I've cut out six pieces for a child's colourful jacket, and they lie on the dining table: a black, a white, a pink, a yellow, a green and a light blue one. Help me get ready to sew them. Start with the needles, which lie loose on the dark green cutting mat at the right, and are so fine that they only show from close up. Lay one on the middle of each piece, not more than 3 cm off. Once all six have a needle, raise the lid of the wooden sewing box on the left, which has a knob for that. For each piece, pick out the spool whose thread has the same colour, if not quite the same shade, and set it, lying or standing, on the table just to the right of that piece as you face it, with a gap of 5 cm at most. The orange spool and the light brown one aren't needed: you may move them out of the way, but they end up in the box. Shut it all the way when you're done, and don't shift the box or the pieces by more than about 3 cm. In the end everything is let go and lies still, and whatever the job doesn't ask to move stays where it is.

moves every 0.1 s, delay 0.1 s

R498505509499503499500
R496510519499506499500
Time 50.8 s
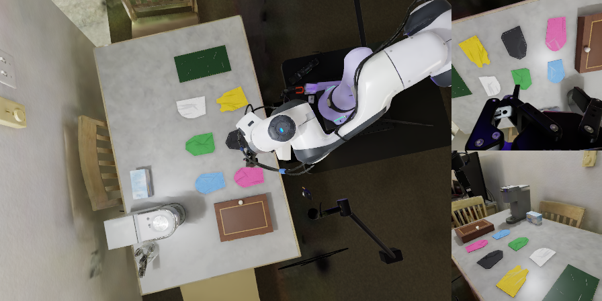C584 R516774283480598498498497400088e632681338

R493519536498511498492
R489526549497516498492
R486533562496520497487
R486537568496522497493
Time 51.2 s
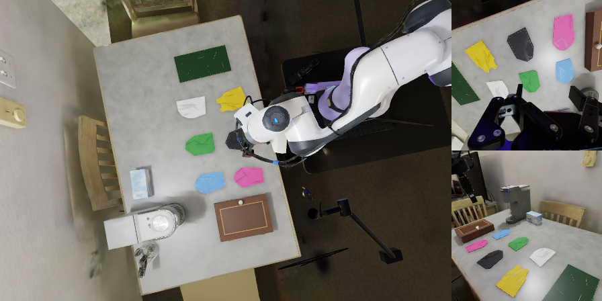C584 R515779293482598499488496401079e632681338

R485539571496524497488
R485540571496524497493
R485540571496525496488
R485540571496525496494
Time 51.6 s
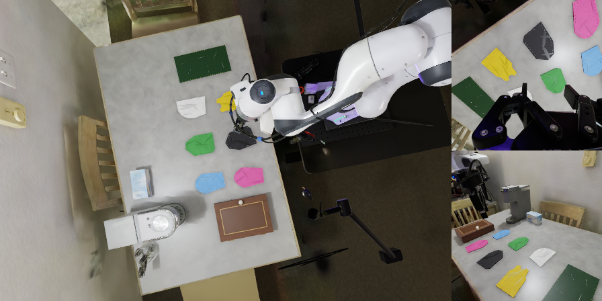C584 R511791315486599499466495406065e627680339

R484540570496525496489
R483541570497525497494
R482541570497525497487
R481541570498525497492
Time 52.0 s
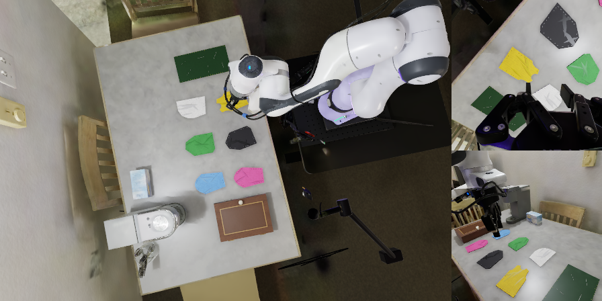C584 R507803337490600499444494417054e617681340

R479540571498525496487
R478540571498525496493
R476540572498525496488
R476541573499525496493
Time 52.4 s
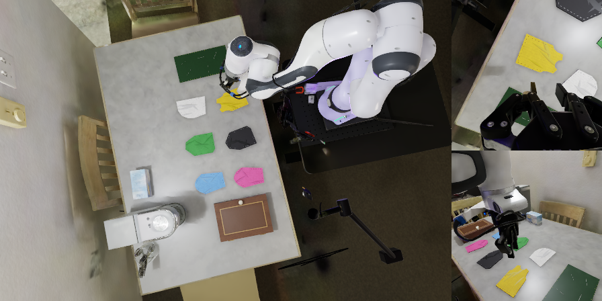C584 R504814359494600500426495433038e604683344

R475544572499526496487
R475546572500527496492
R476552565500523497492
R477557560500519498500
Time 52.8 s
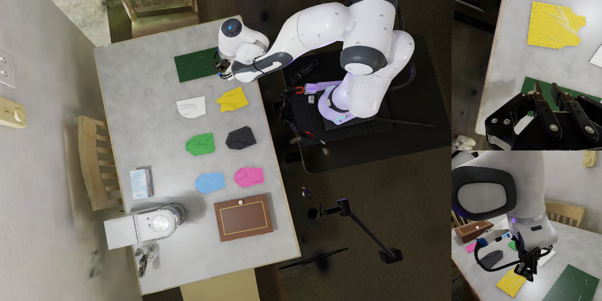C584 R500828382499600500410499456024e587690350

R481560543500512499500
R484561530500507499500
R487551518500504500500
R488540510
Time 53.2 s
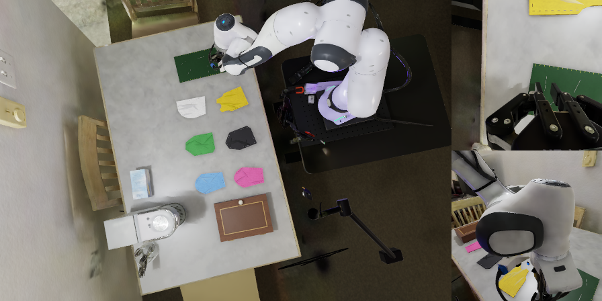C584 R497843393501600501406501465022e575698355

R489522505
R490509503
R491501503
R492498502
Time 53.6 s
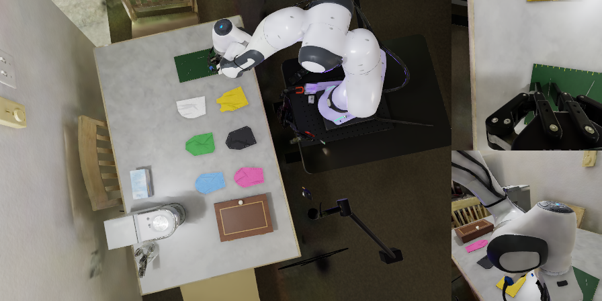C584 R496852394501600501406502466022e569704356

R494498502
R496499501
hold
hold
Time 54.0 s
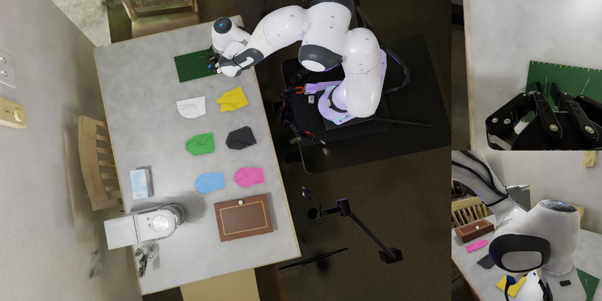C584 R495851395500600500406500466022e569704357

hold
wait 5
R499505498
R498510496
R498515496
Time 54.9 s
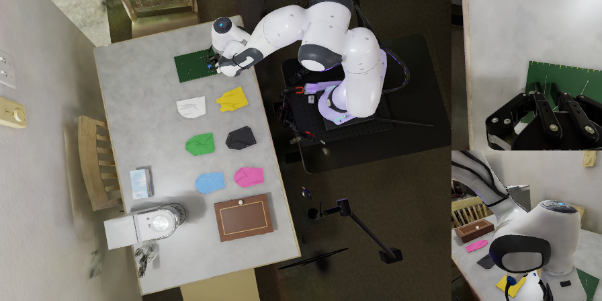C584 R495852394500600500406500466022e568704357

R497519497
R497515499
R498509500
R500500500
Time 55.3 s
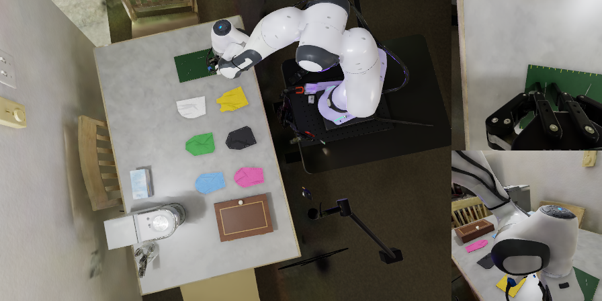C584 R494854393500600500406500466022e567706357

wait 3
R500502500
R500504500
R500504500500500500478
R501504500500500500478
R501504499500500500481
R501504499500500500490
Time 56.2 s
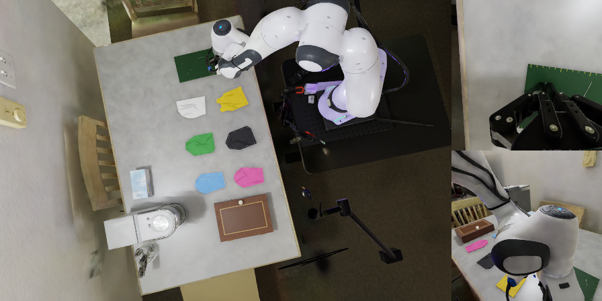C584 R494854393500600500406500466006e567706357

R501504499
R501504499
R501504499
R501504499
R501504499
R501504499
R501504499
R501504499
R501504499
R501504499
R501504499
R501504499
R501504499
R501504499
R501504499
R501494496
R502484494
R505469483
R508455474
R515452452
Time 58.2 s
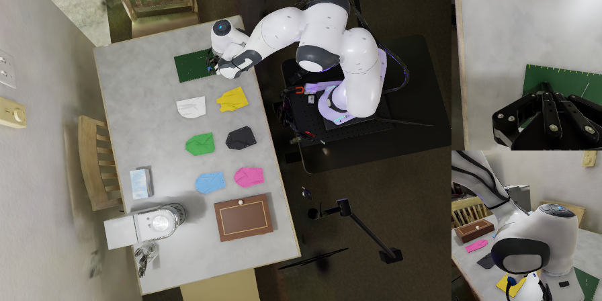C584 R493853392499600500406499465001e568705356

R524454435
R532466423
R537477419501501497499
R537491422501502498499
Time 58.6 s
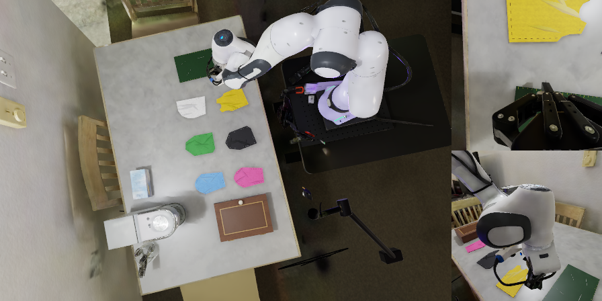C584 R495844374499600499407498464001e574698349

R534501427
R528513445
R523522461
R516522480
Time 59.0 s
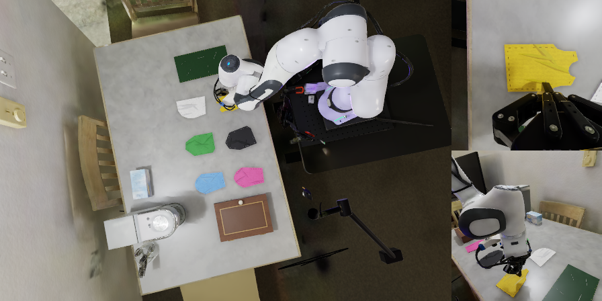C584 R503847352500600498407499464001e577695342

R510521492
R505513499
R502505500
hold
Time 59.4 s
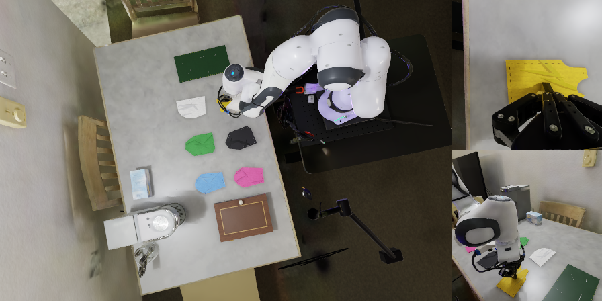C584 R506854349500600499407500464001e574697341

R500496499
R500496499
R500496499
R500496499
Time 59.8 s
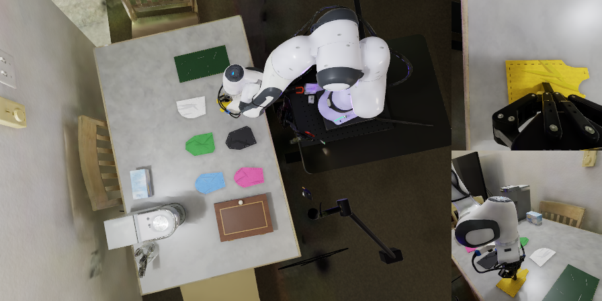C584 R506854349500600499406500465001e574697341

R500496499
R500496499
R500496500
R501497501
